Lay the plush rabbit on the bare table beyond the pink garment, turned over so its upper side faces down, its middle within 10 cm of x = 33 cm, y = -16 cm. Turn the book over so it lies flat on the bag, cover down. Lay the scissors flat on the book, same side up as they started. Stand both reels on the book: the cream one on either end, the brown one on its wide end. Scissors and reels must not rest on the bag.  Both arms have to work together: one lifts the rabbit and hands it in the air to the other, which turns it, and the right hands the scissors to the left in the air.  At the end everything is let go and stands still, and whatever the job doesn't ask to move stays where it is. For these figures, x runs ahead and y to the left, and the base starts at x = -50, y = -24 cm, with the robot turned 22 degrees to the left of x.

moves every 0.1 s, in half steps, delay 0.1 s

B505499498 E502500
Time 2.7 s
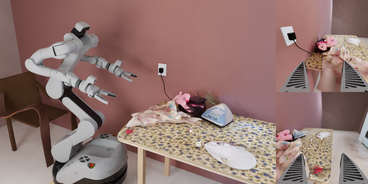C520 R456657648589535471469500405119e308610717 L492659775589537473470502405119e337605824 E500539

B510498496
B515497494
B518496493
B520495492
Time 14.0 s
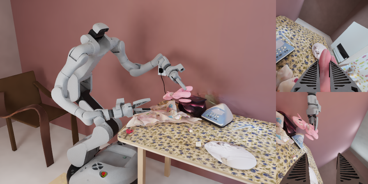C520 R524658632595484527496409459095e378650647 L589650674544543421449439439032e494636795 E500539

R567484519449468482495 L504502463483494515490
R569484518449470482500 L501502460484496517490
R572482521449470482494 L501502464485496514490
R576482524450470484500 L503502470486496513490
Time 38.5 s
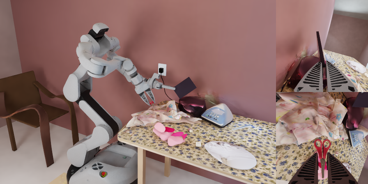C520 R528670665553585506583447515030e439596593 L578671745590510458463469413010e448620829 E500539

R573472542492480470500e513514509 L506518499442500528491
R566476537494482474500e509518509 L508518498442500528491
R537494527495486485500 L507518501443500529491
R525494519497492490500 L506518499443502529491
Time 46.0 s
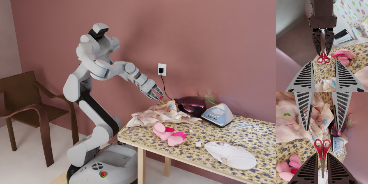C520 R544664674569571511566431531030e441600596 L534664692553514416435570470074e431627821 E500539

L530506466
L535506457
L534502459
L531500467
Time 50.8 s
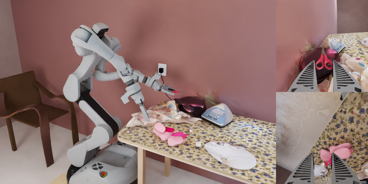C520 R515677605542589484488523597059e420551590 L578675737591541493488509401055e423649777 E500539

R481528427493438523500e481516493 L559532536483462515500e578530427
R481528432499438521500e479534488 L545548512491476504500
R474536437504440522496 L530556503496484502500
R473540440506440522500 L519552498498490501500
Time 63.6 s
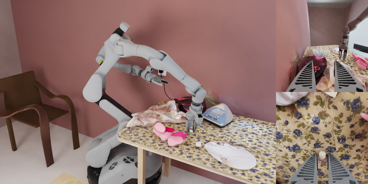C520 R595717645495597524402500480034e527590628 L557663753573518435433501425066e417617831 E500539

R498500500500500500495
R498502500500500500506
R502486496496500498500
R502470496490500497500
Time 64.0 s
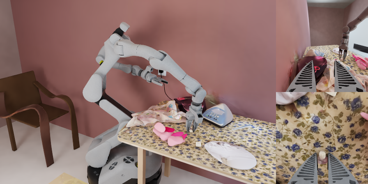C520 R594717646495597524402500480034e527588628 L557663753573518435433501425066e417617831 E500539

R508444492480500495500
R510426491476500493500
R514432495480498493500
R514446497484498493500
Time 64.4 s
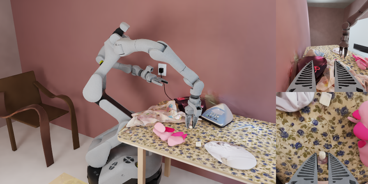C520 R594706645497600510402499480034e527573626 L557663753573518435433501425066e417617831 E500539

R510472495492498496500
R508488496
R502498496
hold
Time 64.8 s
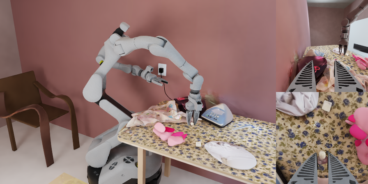C520 R595702644499600506402500480034e527568627 L557663753573518435433501425066e417617831 E500539

hold
hold
hold
hold
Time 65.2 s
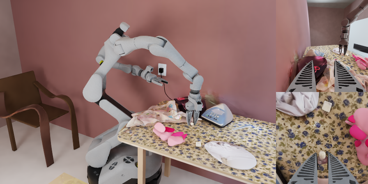C520 R595702644499600506402500480034e527568627 L557663753573518435433501425066e417617831 E500539

R503492510504514502500
R505484518508526504500
R508474530514546505500
R510466537520560505500
R510464537520566507500
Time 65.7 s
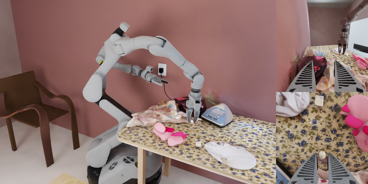C520 R596698649499599514400498503034e526568626 L557663753573518435433501425066e417617831 E500539

R508462538521566509500
R508464538521564509500
R510464537520564507500
R510464537520564507500
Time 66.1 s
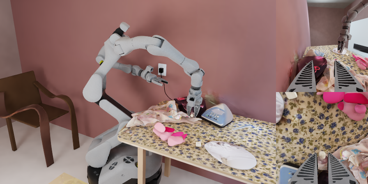C520 R598691658503596529413489547034e523568623 L557663753573518435433501425066e417617831 E500539

R508464538522564507500
R506464538523564509500
R506464538523564511500
R506470540525560515500
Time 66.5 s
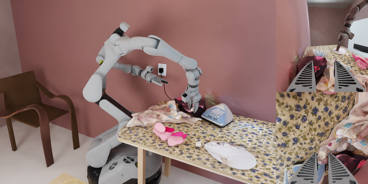C520 R600682668517590541449472581034e517569619 L557663753573518435433501425066e417617831 E500539

R504474542527558518500
R504484542530554526500
R504490542534550530500
R507498544536548532500e508542504
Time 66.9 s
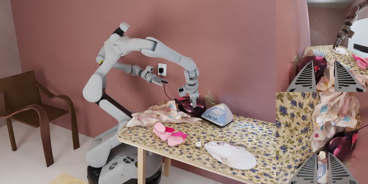C520 R602677677521583551485451586034e515572617 L557663753573518435433501425066e417617831 E500539

R505500546536546532500e504546504
R498508542538546534500
R502504542538544534500
R504502542538544534500
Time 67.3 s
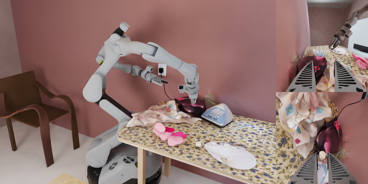C520 R605674687524571566525430567034e516579618 L557663753573518434433501425066e417617831 E500539

R501504544536544534500
R505504544536546534500
R505502544538546532500
R505504544538544534500e467532486
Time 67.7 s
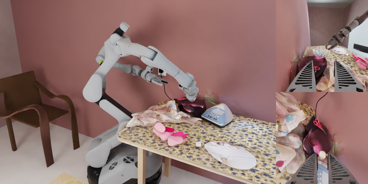C520 R607672698532557575558425532034e513584616 L557663753573518434433501425066e417617831 E500539

R505504546538544536500e469532488
R505508554540540538500
R505510560540536540500
R506514570543530544500
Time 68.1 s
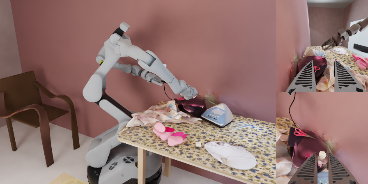C520 R611671710544543579581443485034e509590615 L557663753573518434433501425066e417617831 E500539

R504518576543526544500
R505522580545522544500
R505524584545520546500e516566531
R505534582540518542500e514574537
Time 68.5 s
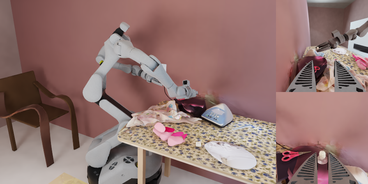C520 R614671723547531582588474459034e513598619 L557663753573518434433501425066e417617831 E500539

R502558574536518540500
R503566558519510523500
R505566546506500508500
R509552525
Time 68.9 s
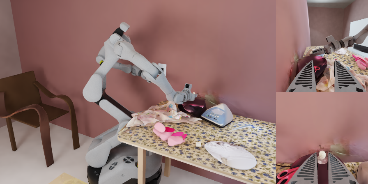C520 R617680736550525583586501449034e516610627 L557663753573518434433501425066e417617831 E500539

R503546516
R500534508
R498524504
R500514502
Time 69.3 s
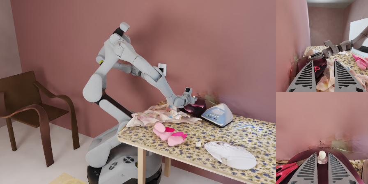C520 R618688739549525584586501449034e518617633 L557663753573518434433501425066e417617831 E500539

R502508500
hold
hold
hold
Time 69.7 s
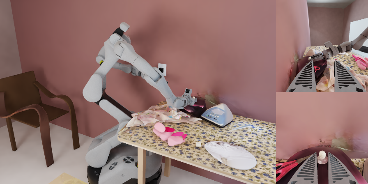C520 R618690739549525584586501449034e518618634 L557663753573518434433501425066e417617831 E500539

hold
hold
hold
hold
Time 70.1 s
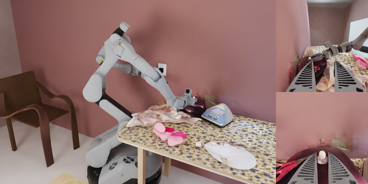C520 R618690739549525584586502449034e518618634 L557663753573518434433501425066e417617831 E500539

R500500500500502500514
R500500500500502500513
R498502500500500500508
hold
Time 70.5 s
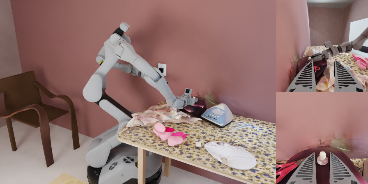C520 R618690739550524583586502448044e517618634 L557663753573518434433501425066e417617831 E500539

hold
hold
R496490494
R491480486
R486466471
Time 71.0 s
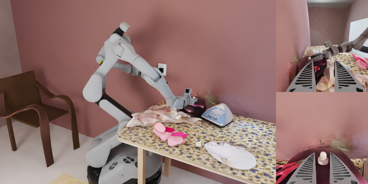C520 R617688738550524584586503448044e516616631 L557663753573518434433501425066e417617831 E500539

R484456463
R484450433485498491500
R483454407475496483500
R491456378467494476500e438436433
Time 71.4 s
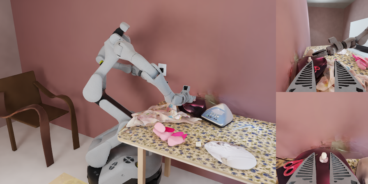C520 R611681729548528583587496451044e512608623 L557663753573518435433501425066e417617831 E500539

R492464362458492470500e424444440
R492474352454494471500
R492474354454492471500
R490476356452488471500
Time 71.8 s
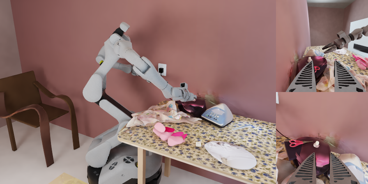C520 R607676704549542576586466463044e499597612 L557663753573518435433501425066e417617831 E500539

R490480356450484471500
R490486358446480473500
R488492362442476475500
R492490366443474477500
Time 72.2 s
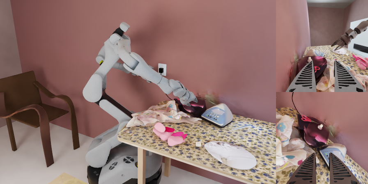C520 R602676676548560564581441495044e487590608 L557663753573518435433501425066e417617831 E500539

R493494370443474477500
R491498372443472477500
R509474369438468471500
R523468374440464473500
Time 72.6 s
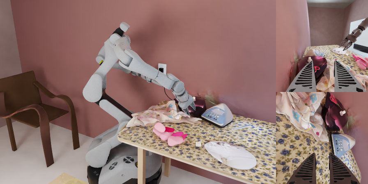C520 R594682647543580542568440542044e481585607 L557663753573518435433501425066e417617831 E500539

R521478377440460475500
R498520390445458487500
R494536402448456495500
R491550406448454501500
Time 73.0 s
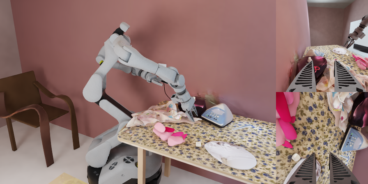C520 R595684623543588521542460582044e483580607 L557663753573518434433501426067e417617831 E500539

R483562409448454503500
R481560419452458505500
R486552429460464502500
R493536452472476502500
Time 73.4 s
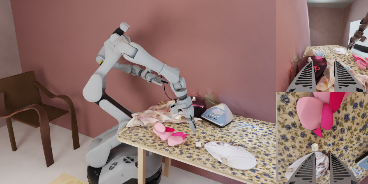C520 R592695607538592503517489598044e489576607 L557663753573518434433501426067e417617831 E500539

R495522474484486501500
R499510488492492500500
R500504496
hold
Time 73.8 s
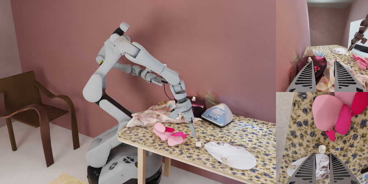C520 R591699602537593497508500600044e490576608 L557663753573518434433501426067e417617831 E500539

hold
hold
R506508498498504504500
R510514499501508510500
R518528503503514516500
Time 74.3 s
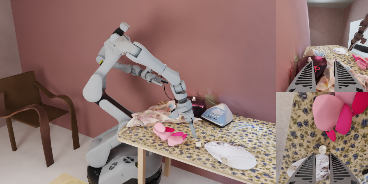C520 R592699602536593496510500599044e494576609 L557663753573518434433501426067e417617831 E500539

R516542505501518522500
R512560503499512518500
R510570499499504510500
R506564502
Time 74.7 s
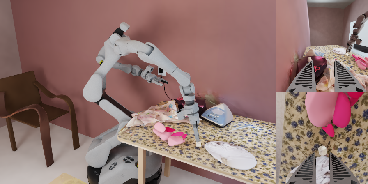C520 R597707602525597494520501598044e509577614 L557663753573518434433501425067e417617831 E500539

R508554504
R508536504
R506524504
R504510506502500500495
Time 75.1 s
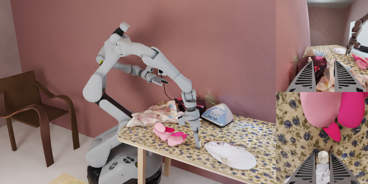C520 R598717601524597494520501598044e515583617 L557663753573518434433501425067e417617831 E500539

R502504506502500500495
R504500506502502500492
R504500504500502500492
R502500502500500498492e494508496
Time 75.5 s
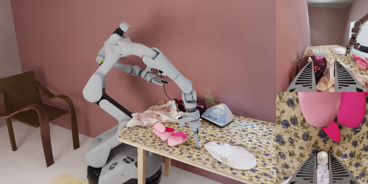C520 R598718602523597495520501598035e515584618 L557663753573518434433501425067e417617831 E500539

R502498500500500498492e492506496
R496502496500502500492
R500500500500500500495
R500500500500500500495
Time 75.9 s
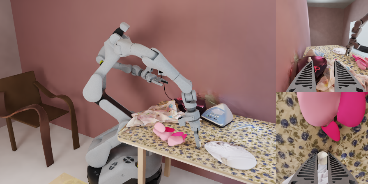C520 R599717602524597495520501598032e514584617 L557663753573518434433501425067e417617831 E500539

R498484502500500500506
R496470502
R498444500
R496430496
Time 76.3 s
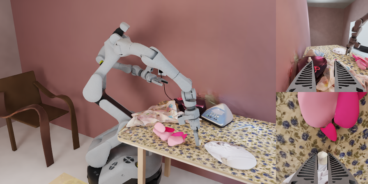C520 R597713602523597495520500598032e513581616 L557663753573518434433501425067e417617831 E500539

R502436498
R502448498
R502472498
R504488498
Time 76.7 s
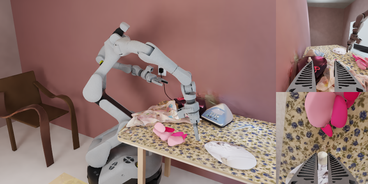C520 R597703603524597495520500598032e509577614 L557663753573518434433501425067e417617831 E500539

R502496496
R500496496
R500496496
R502498496
hold
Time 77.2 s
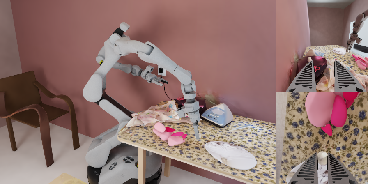C520 R597703602524597495520500598032e509576614 L557663753573518434433501425067e417617831 E500539

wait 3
R501486522512510499500
R503472544522520499500
R504452576536536496500
R508438596546548493500
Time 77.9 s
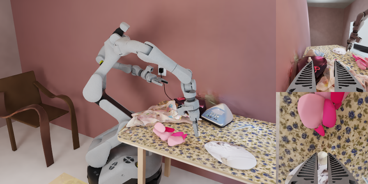C520 R597698611525597505534486593032e505576612 L557663753573518434433501425067e417617831 E500539

R506432604550550493500
R508432602550550493500
R512434605550550495500
R510438608552548497500
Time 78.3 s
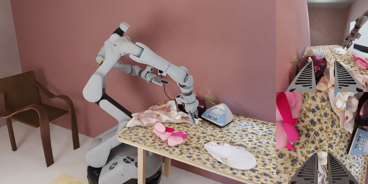C520 R597687631532591526559459569032e496577609 L557663753573518434433501425067e417617831 E500539

R506452610554544505500
R504464612557542511500
R503480614557536515500
R497492616557532519500
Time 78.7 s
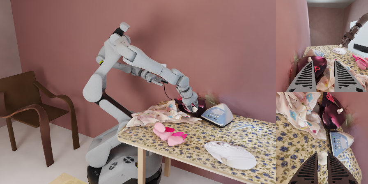C520 R600676654541577549577442527032e487581607 L557663753573518434433501426067e417617831 E500539

R495496618559532521500
R495496618559532521500
R493502623557530523500
R493506629555526523500
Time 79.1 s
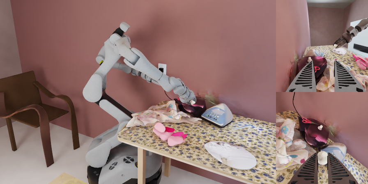C520 R601672679546556568585450484032e489585608 L557663753573518434433501426067e417617831 E500539

R492510635551520523500
R492512639548516525500
R490518641544512528500
R490522643542508526500
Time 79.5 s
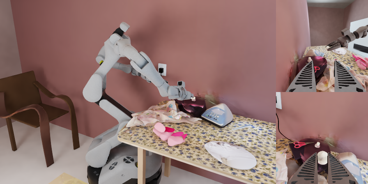C520 R602671705550537578586475456032e498590611 L557663753573518434433501426067e417617831 E500539

R493532629535506522500
R497544614529506520500e543578544
R503556580517504513500e528574542
R499578548505502510500
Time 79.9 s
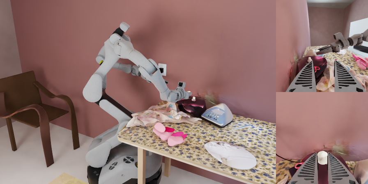C520 R603677731550524583586498449032e510603619 L557663753573518434433501425067e417617831 E500539

R505564526
R507546518
R502536508
R500526504
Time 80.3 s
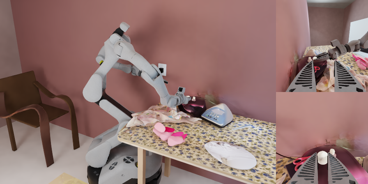C520 R604686735550525583586499449032e513610624 L557663753573518434433501425067e417617831 E500539

R502516500
R502510500
R504504498
R504502498
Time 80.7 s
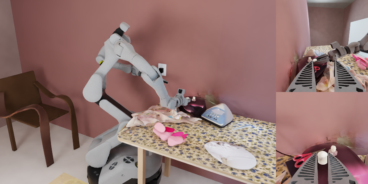C520 R604689735549525583586499449032e513613626 L557663753573518434433501425067e417617831 E500539

R504502498
R504500498
R504500498
R504502498
hold
